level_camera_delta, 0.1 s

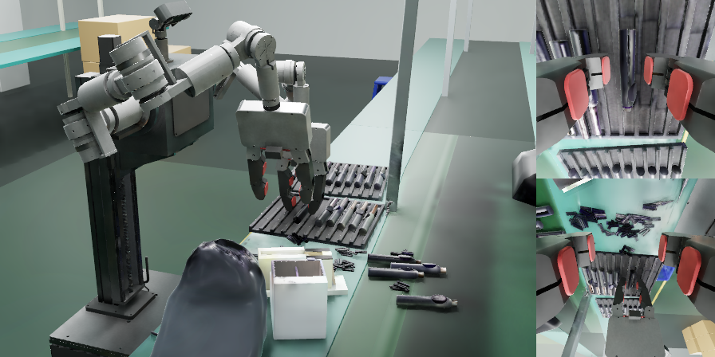R 44 627 1602, 12 93 35, -96 1 28, 106. L 111 802 1925, 2 100 4, -91 1 42, 64. Camera 852, 0 34 94, 100 0 0

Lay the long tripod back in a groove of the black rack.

R500500500 L499486499498499501509
